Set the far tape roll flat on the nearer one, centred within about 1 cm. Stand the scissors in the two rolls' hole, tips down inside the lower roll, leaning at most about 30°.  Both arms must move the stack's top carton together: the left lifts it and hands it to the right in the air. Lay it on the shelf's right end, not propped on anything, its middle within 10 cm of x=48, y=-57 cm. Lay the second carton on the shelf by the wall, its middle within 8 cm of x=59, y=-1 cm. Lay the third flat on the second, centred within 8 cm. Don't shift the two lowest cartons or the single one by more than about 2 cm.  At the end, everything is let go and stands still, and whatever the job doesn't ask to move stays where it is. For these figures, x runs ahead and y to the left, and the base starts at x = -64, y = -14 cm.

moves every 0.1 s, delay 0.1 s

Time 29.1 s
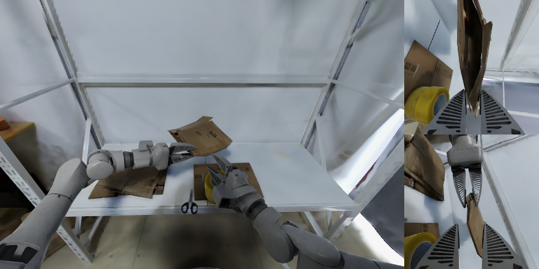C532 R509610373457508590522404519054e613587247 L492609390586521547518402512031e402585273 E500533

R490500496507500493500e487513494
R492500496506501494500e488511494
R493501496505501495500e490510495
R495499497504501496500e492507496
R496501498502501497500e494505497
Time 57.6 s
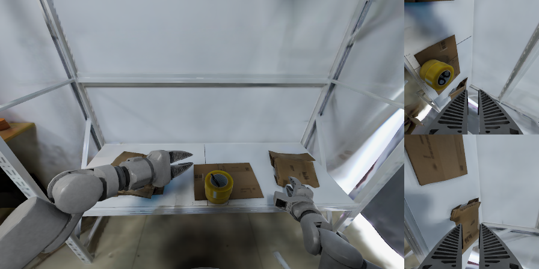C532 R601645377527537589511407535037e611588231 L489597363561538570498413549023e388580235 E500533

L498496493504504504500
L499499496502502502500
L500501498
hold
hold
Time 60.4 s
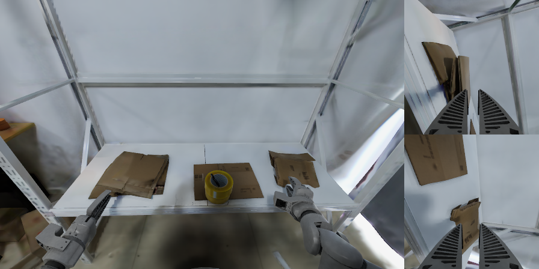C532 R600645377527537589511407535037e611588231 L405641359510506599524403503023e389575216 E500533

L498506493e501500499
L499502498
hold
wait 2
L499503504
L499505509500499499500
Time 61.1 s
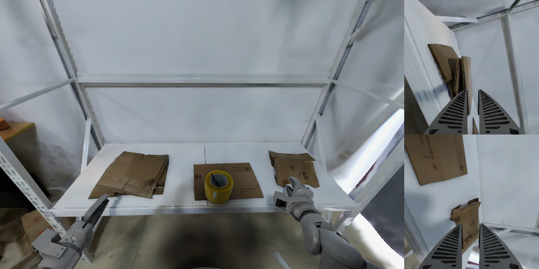C532 R600645377527537589511407535037e611588231 L404643356511506599525403503023e389575215 E500533

L500506514499499497500
L500506515499500497500
L500505515499500497500
L499505515499499496500
L500504512500499497500
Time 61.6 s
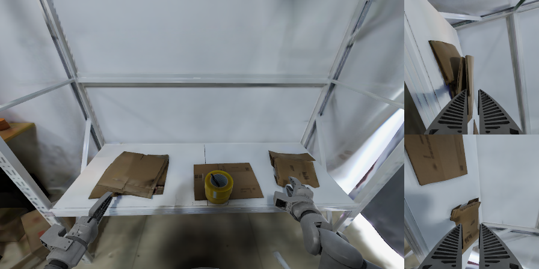C532 R600645377527537589511407535037e611588231 L404646362511507599522403505023e390578219 E500533

L500505512500500497500
L500505513499500497500
L499501513
L500500511
L501501512
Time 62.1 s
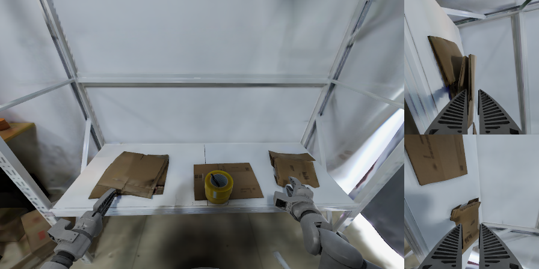C532 R600645377527537589511407535037e611588231 L404648368511508599519402506023e391580224 E500533

L501501513
L501500514
L501500514
L501500513
L501500511
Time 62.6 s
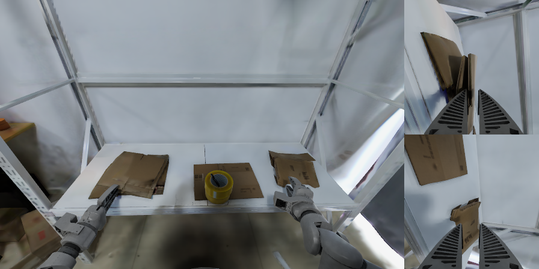C532 R600645377527537589511407535037e611588231 L404648374511508599519402506023e391582228 E500533

L501500506500500499477
L501500503500500499477
L501501501500500499492
L501501500500500500492
L500501500500499500492
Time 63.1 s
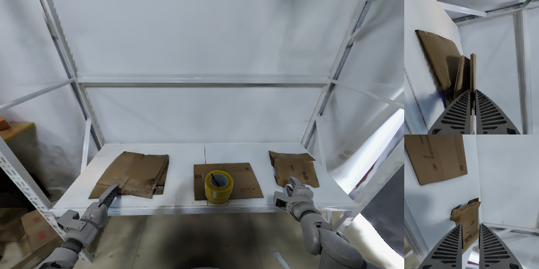C532 R600645377527537589511407535037e611588231 L405648376511507599518402505008e391583229 E500533

L501497500
L500492500
L501479500500500499492
L502470501
L513464506503501494493
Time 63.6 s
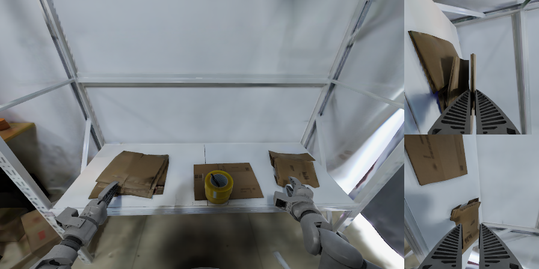C532 R600645377527537589511407535037e611588231 L405643376510508599518402506008e391581227 E500533

L523462510505501489493
L525465512505501488493
L523468511505500489493
L515477509504500493493
L510484506503500495493
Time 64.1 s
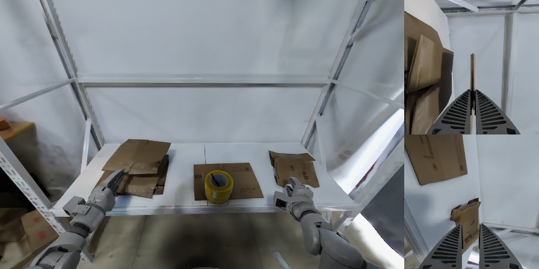C532 R600645377527537589511407535037e611588231 L414627380512499599503400499008e391581225 E500533

L504492503
L502496502
L501498501
L501498500
hold
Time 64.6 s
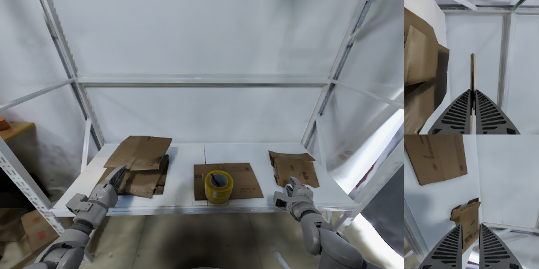C532 R600645377527537589511407535037e611588231 L416625382512497599500400497008e392582226 E500533

hold
L503501502e501501502
L509506508499499499493e503506508
L516511517498498498493e507512516
L525515525497497498493e511516524
L534516531496497497493e514519533
L542513535496497498493e517519539
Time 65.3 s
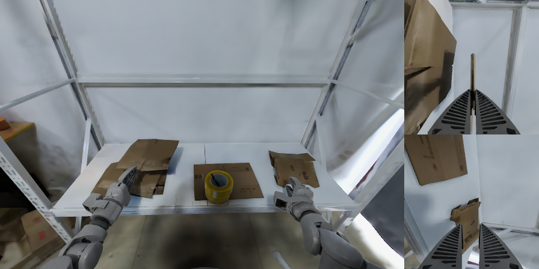C532 R600645377527537589511407535037e611588231 L427632388510502599496400503008e395587233 E500533

L550509538496498499493e519518545
L555503538497499500493e521515550
L557497536498499501493e522510551
L555492533498500502493e522506551
L551488530499501503493e520501548
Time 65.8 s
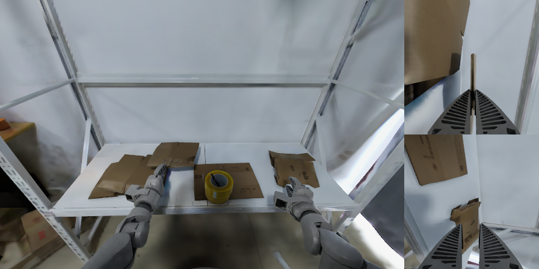C532 R601645377527537589511407535037e611588231 L457640402510512599495401512008e406595255 E500533

L544486525499501504493e519498543
L534486519500500504493e516496536
L524486514501500503493e512496527
L512490510e507496516
L502494506e503498507
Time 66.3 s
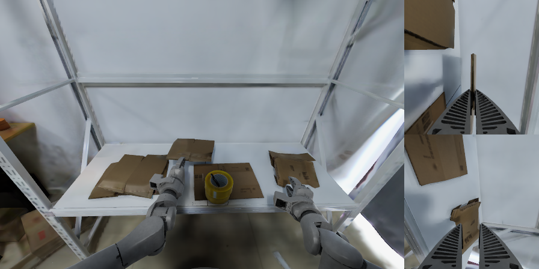C532 R601645377527537589511407535037e611588231 L477637410512514598500401514008e413594272 E500533

L498498503
L497500501
L497500501
L497500501
L497500501
L497500501
hold
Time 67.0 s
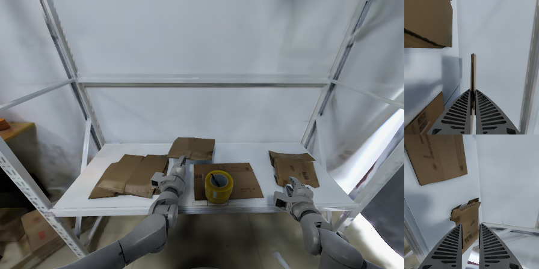C532 R601645377527537589511407535037e611588231 L478636411512514598500401514007e414594273 E500533

hold
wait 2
L500505503
L500510505
L503508504
L503509505
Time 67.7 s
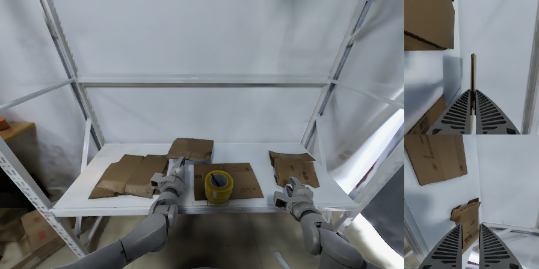C532 R601645377527537589511407535037e611588231 L477638412511514598501401514007e415594274 E500533

L503511506
L504512507
L504512507
L504512507
L504513506
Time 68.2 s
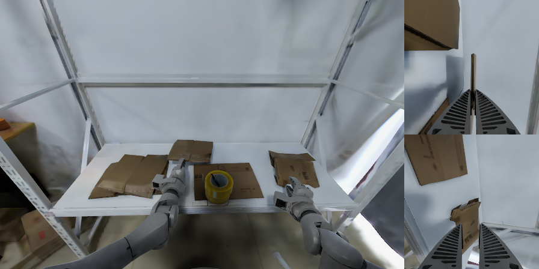C532 R601645377527537589511407535037e611588231 L476644415511514598501401514007e419595276 E500533

L505510505
L505511505500501500519
L505512506499501500519
L505513506499500500516
L505512506
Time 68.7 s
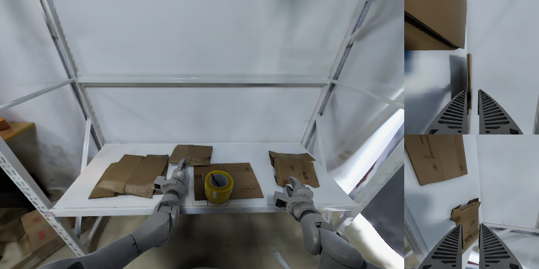C532 R601645377527537589511407535037e611588231 L476650419510515598501401515023e423595279 E500533

L505513506499501500500
L505513506
L504511506499501500500
L505513504492501500500
L505514503486501501500
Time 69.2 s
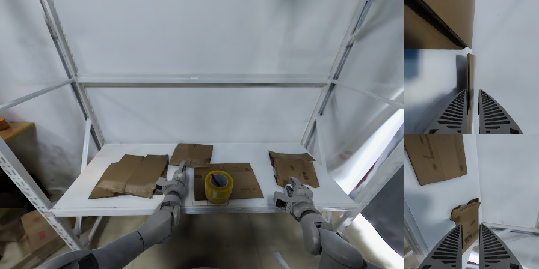C532 R601645377527537589511407535037e611588231 L477658422510519598502402519024e427594283 E500533

L503506502489500501500
L500502496493500501500
L501504489493501501500
L500506486492501501500
L501504490495500501500
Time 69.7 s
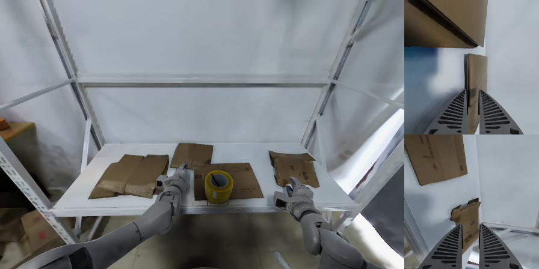C532 R601645377527537589511407535037e611588231 L477662420510537592504407537024e422592283 E500533

L500483481
L499466469
L497458462501501500509
L495457461501501500509
L496459463500500500505
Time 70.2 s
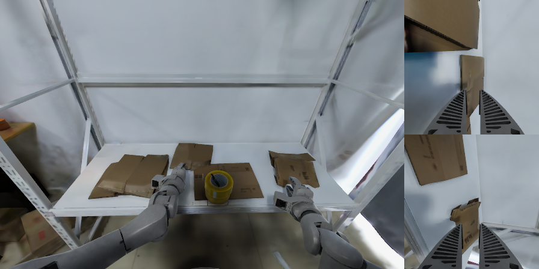C532 R601645377527537589511407535037e611588231 L476650407510539591504408539030e412591277 E500533

L496461465
L498473474
L499483483
L501492491
L501496496
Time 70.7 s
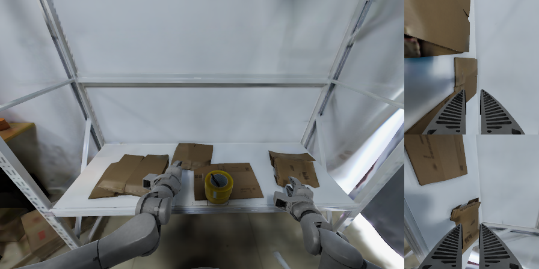C532 R601645377527537589511407535037e611588231 L474636395510540591503408539032e404587272 E500533

L501499498
L502499499
L502499499
L502499499
L502499499
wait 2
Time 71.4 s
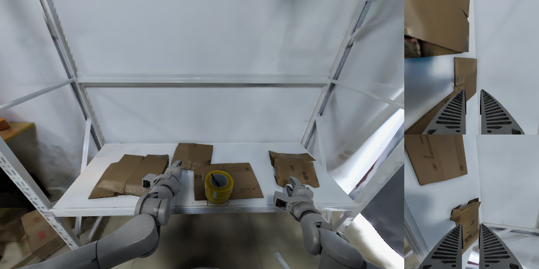C532 R601645377527537589511407535037e611588231 L475635395510539591504408539032e403587271 E500533

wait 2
L500499501501501500500e499500498
L498496505503501500500e499501494
L493492510505501500500e498503490
L489491513506501500500e498505485
L484490515508501500500e498507480
L479492513508501501500e498508475
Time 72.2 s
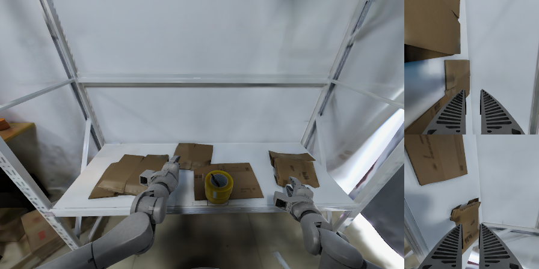C532 R601645377527537589511407535037e611588231 L471630400511531594504405531032e402588267 E500533

L472496510508502501500e497508471
L465500505509502501500e496507466
L457507498508501502500e496506462
L451513490506501502500e496505459
L445518482505502502500e496502456
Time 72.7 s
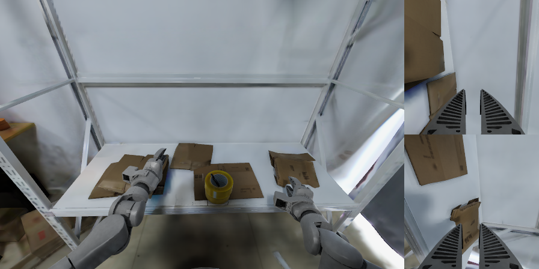C532 R601645377527537589511407535037e611588231 L455624405512515598506401514032e400591254 E500533

L440524472504502503500e496499453
L438528462502501502500e496496452
L437529454500501502500e497493452
L437528447e497490453
L440527442499501500500e498488456
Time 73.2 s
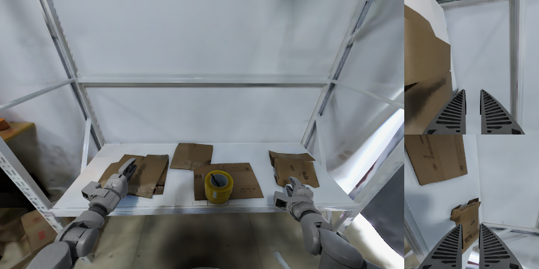C532 R600645377527537589511407535037e611588231 L419630391513506599511401505032e398589230 E500533

L444523439e499486459
L449519441e499485463
L457514446498499500500e500486468
L466510454e501487473
L475506464e501490480
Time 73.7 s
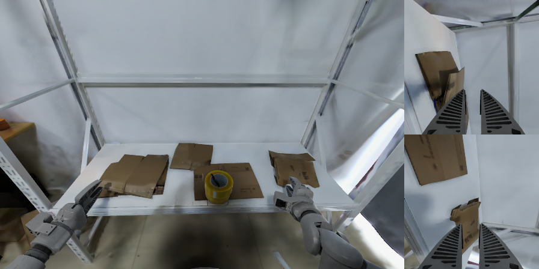C532 R600645377527537589511407535037e611588231 L392636365512506599512401505032e397583212 E500533

L485505477e500493488
L494503489e500497495
L498501496
hold
hold
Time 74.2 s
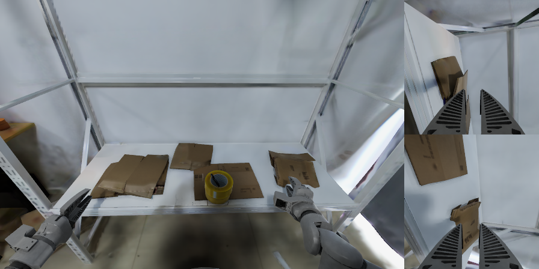C532 R600645377527537589511407535037e611588231 L387637357512507599512401506032e397581208 E500533

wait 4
L500503503
L501507507
L502509510
L501508511
L500509512
L500509512
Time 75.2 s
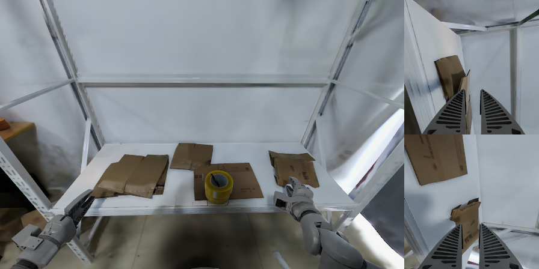C532 R600645377527537589511407535037e611588231 L387642360512508599511401506032e397583212 E500533

L499507512
L499507512
L500508512
L500509512
L499509512
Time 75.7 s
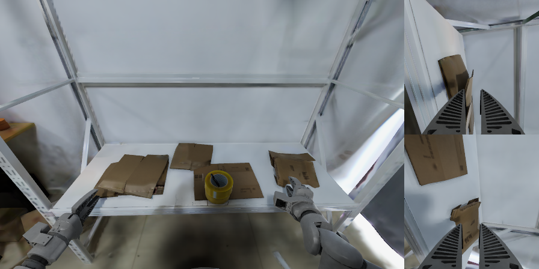C532 R600645377527537589511407535037e611588231 L388647365513508599511401506032e397586218 E500533

L499507511
L499506511
L500506510
L500503511
L500499511
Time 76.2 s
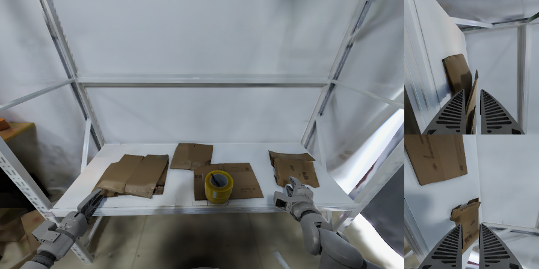C532 R600645377527537589511407535037e611588231 L388652369512508599511401506032e398589225 E500533

L500498513
L501500514
L501499515
L500499515
L500499513
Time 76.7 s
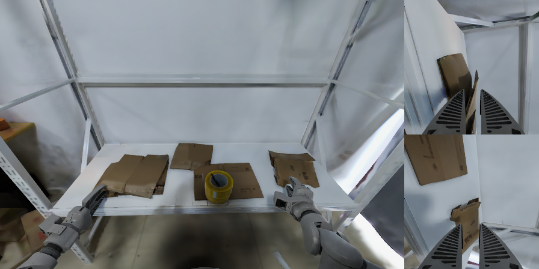C532 R600645377527537589511407535037e611588231 L389652375512507599511401506032e398590229 E500533

L500499512
L500499507500500501468
L499499504500500501468
L499500502500500500483
L500500501500500500484
